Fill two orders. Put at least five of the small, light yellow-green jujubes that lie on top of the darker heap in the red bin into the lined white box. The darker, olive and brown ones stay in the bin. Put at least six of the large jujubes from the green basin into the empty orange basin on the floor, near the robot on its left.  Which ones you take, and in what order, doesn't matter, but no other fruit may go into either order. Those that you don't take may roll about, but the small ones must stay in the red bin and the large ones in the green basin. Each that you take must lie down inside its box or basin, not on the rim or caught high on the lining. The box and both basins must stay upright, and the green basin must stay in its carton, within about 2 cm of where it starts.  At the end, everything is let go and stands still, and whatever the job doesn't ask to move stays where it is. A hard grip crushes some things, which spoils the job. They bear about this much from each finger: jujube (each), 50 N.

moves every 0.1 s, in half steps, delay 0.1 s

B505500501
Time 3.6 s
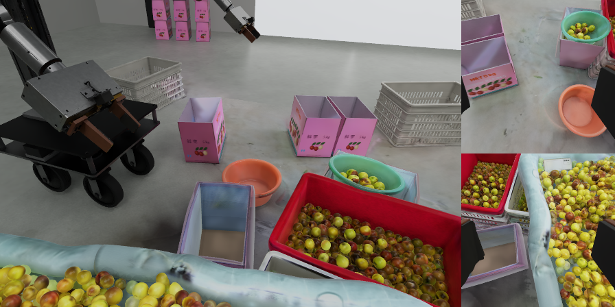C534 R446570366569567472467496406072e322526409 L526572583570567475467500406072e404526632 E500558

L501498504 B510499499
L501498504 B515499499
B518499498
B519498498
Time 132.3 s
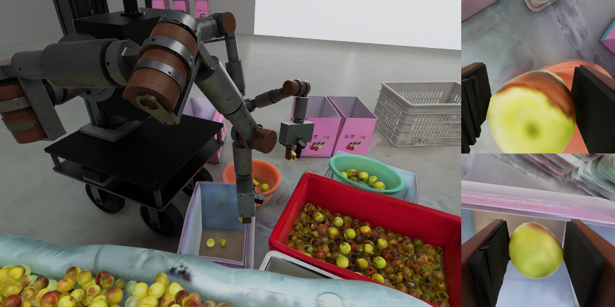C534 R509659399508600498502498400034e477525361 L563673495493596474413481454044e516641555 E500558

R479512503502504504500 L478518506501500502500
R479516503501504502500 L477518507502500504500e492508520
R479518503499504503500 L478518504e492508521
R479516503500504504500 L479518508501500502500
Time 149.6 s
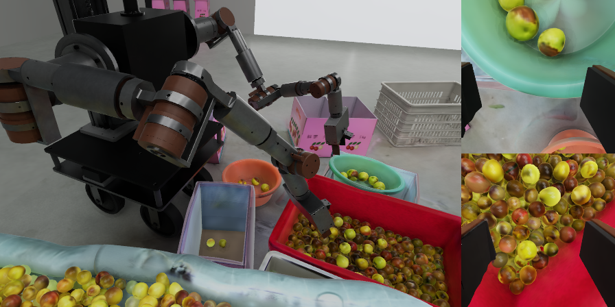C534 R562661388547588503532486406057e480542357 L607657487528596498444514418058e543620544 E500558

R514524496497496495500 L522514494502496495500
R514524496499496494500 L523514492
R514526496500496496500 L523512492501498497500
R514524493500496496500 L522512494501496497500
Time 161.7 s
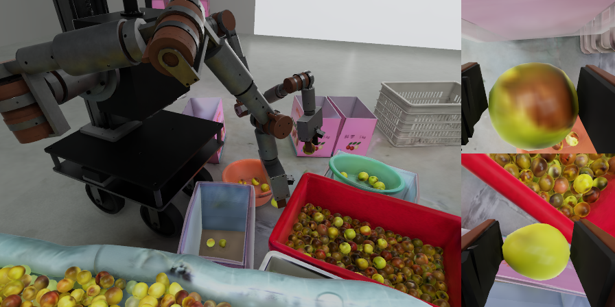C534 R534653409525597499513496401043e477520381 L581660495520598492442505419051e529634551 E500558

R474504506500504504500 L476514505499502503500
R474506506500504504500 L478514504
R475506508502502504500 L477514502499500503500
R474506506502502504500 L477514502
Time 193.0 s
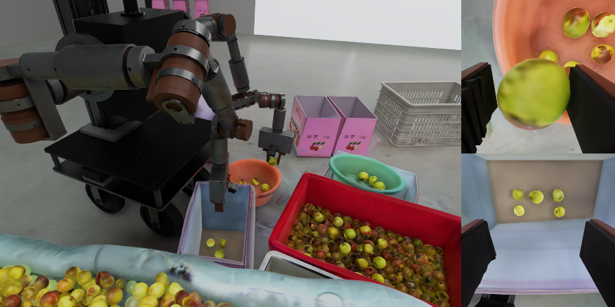C534 R489664417500600500491500400057e480529371 L545688508497600497408498539040e525640580 E500558

L479516508502510499500
L479516508500510500500
L477516508500512500500
L477518508501512497500
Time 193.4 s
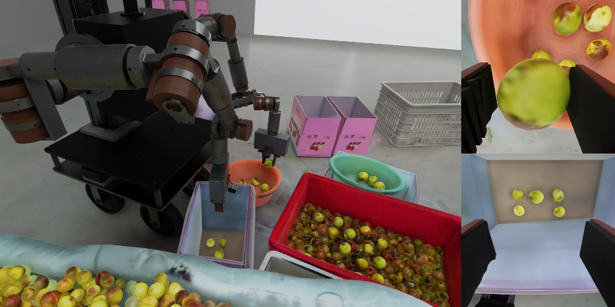C534 R489664417500600500491500400057e480529371 L540691509497600498412499547040e524641583 E500558

L477518508501510497500
L479518508502510499500
L481520507502512499500
L483522506502512499500
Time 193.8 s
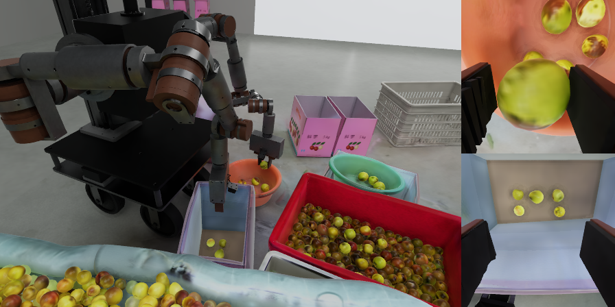C534 R489664417500600500491500400057e480529371 L536695511499600498416500554040e522641585 E500558

L481522507502510499500
L481520507500510500500
L482520509500510500500
L486524507502508499500
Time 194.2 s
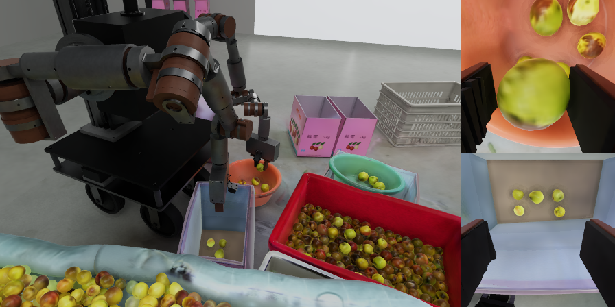C534 R489664417500600500491500400057e480529371 L532698511499600498420500560040e521642587 E500558

L487526506
L489526505500504500500
L489526505
L487526506502502499500
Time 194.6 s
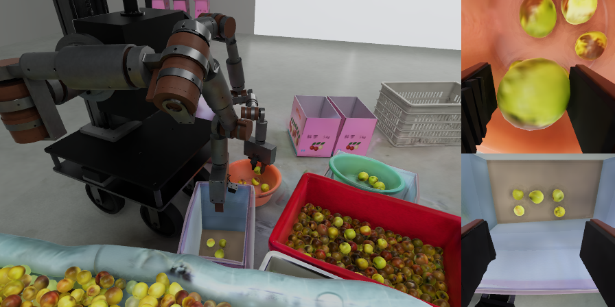C534 R489664417500600500491500400057e480529371 L529704512499600499423500564040e519642589 E500558

L487524506502504499500
L490526502
L495528503
L495528503
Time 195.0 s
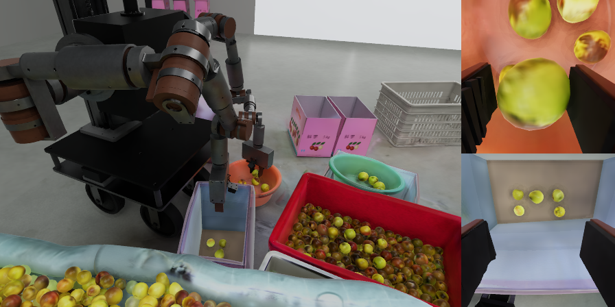C534 R489664417500600500491500400057e480529371 L528710513500600499424500565040e517643590 E500558

L495526503
L495526503
L495528503
L496528502
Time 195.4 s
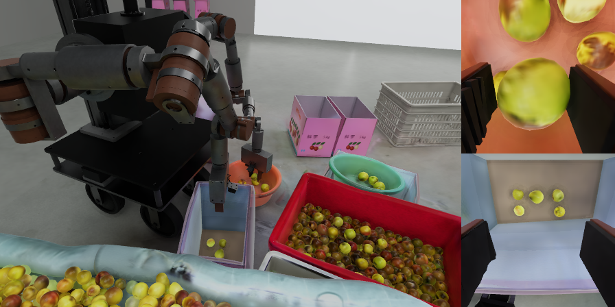C534 R489664417500600500491500400057e480529371 L527716514500600499424500565040e516643591 E500558

L498524501
L498522501
L499520503
L499518503
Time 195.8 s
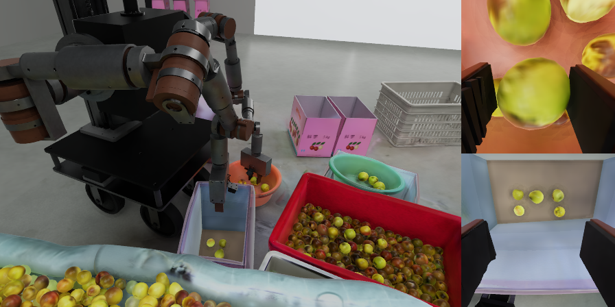C534 R489664417500600500491500400057e480529371 L526721514500600499424500565040e515644591 E500558

L500516500
L500514500
L500514500
L500512500
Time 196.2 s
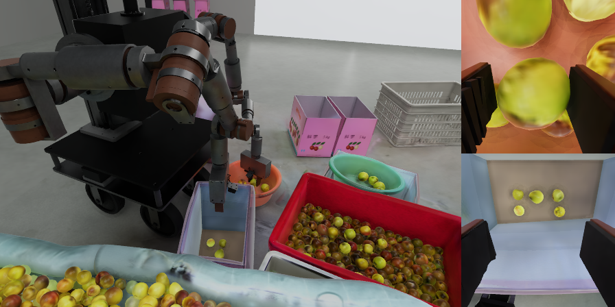C534 R489664417500600500491500400057e480529371 L526724514500600500424500565040e514644591 E500558

L498510501
L498510501
L500510500
L500510500
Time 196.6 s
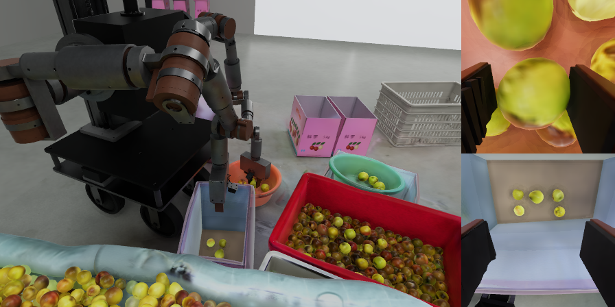C534 R489664417500600500491500400057e480529371 L526726514500600500424500565040e514644590 E500558

L501508502
L501506502
L500506500
L500506500
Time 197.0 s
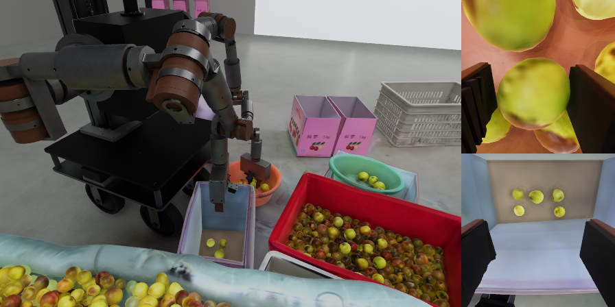C534 R489664417500600500491500400057e480529371 L526728514500600500424500565040e514644590 E500558

L498506501
L500506500
L500506500
L500506500
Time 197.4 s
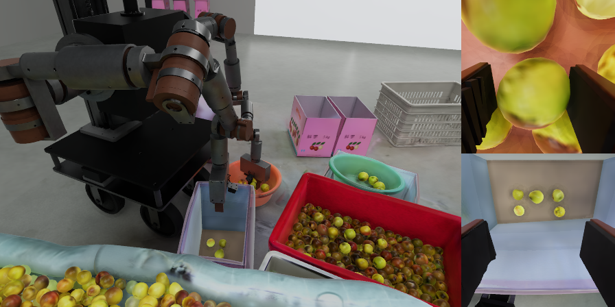C534 R489664417500600500491500400057e480529371 L526729514500600500424500565040e514644590 E500558

L500506500
L500508500
L500508500
hold
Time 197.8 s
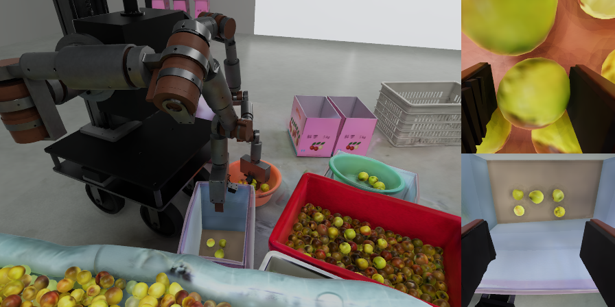C534 R489664417500600500491500400057e480529371 L526730514500600500424500565040e513644590 E500558

L498502501500500500514
L498500501500500500514
hold
hold
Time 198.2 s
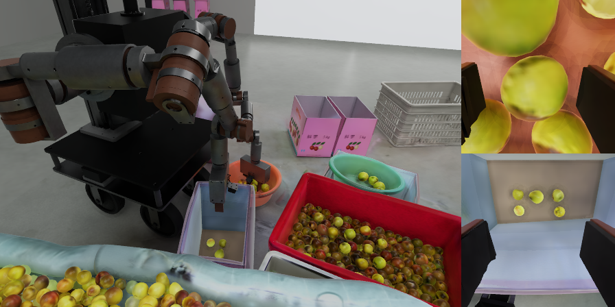C534 R489664417500600500491500400057e480529371 L526731514500600500424500565053e513645590 E500558

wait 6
L500488500
L501478502
L502474499
L500474500
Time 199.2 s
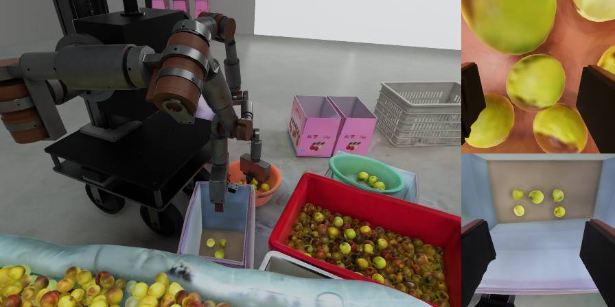C534 R489664417500600500491500400057e480529371 L526728514500600499424500565053e513644590 E500558

L499474498
L499474498
L502474499
L500474500
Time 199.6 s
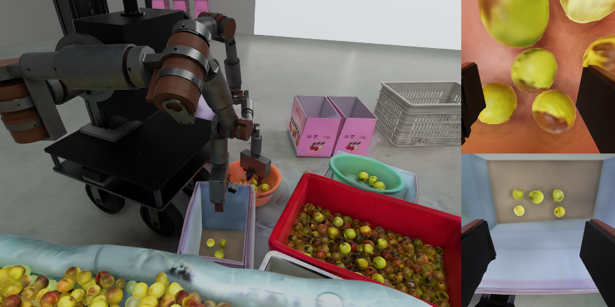C534 R489664417500600500491500400057e480529371 L526722514500600500424500565053e514644591 E500558

L499474498
L499474498
L502472499
L502474499
